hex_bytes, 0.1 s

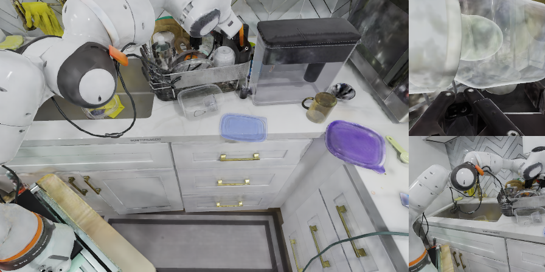R 59 485 869, 8 85 53, -3 -53 85, 58. Camera 569, 0 79 61, 100 0 0

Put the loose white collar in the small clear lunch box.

80080080080080080057D
